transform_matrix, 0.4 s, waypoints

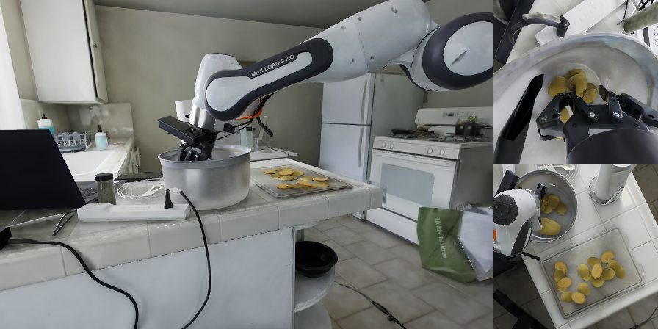R 805 301 48, 31 12 -94, 94 8 32, 59. Camera 219 692 243, 67 -71 -21, -73 -68 -3
matrix: -0.113 0.944 0.310 0.805 0.990 0.080 0.116 0.301 0.085 0.320 -0.944 0.048; gripper: 0.059

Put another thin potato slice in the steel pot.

matrix: -0.405 0.885 0.231 0.773 0.914 0.396 0.083 0.240 -0.018 0.245 -0.969 0.159; gripper: 0.072
